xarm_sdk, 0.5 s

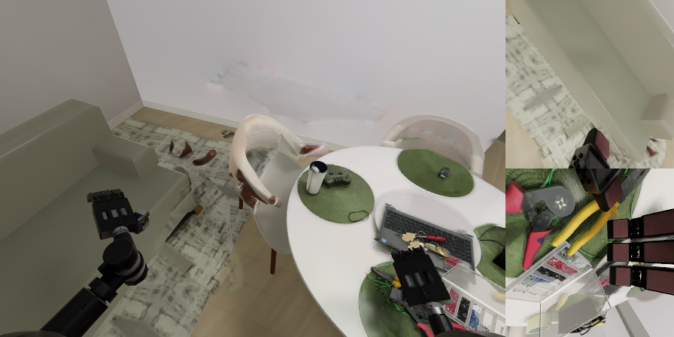R 431 -551 71, 53 33 -78, 65 -75 13, 27, tips -25 93 159, -37 118 147, -40 139 125, -37 158 99. L 607 486 139, 74 -19 -64, -19 -98 8, 122, tips -34 -91 164, 69 -223 214, 66 -250 188, 61 -267 155. Base. Camera 109 0 943, 71 0 -71, 0 -100 1
right.set_servo_cartesian([431.1, -550.6, 70.9, 170.5, -37.8, 46.8])
right.set_gripper_position(197)
right.move_thumb(-24.7, 92.7, 158.5)
right.move_index(-37.0, 117.6, 147.1)
right.move_middle(-40.0, 139.5, 124.6)
right.move_ring(-37.1, 158.1, 98.8)
left.set_servo_cartesian([606.9, 485.9, 138.7, 173.2, -49.8, -5.7])
left.set_gripper_position(850)
left.move_thumb(-34.2, -91.1, 164.0)
left.move_index(69.0, -222.9, 214.1)
left.move_middle(65.6, -250.0, 188.4)
left.move_ring(61.4, -266.9, 155.1)
base.move(0.0, 0.0, 0.0)

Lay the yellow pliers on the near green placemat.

right.set_servo_cartesian([422.7, -558.8, 63.2, 169.5, -46.2, 43.0])
right.set_gripper_position(430)
right.move_thumb(-26.2, 91.9, 159.3)
right.move_index(-23.7, 150.4, 176.8)
right.move_middle(-26.6, 174.8, 154.3)
right.move_ring(-25.3, 193.6, 126.6)
left.set_servo_cartesian([607.1, 485.8, 138.7, 173.2, -49.8, -5.7])
left.move_thumb(-34.3, -91.1, 164.0)
left.move_index(68.6, -222.8, 214.0)
left.move_middle(65.5, -249.9, 188.4)
left.move_ring(60.7, -266.7, 155.0)
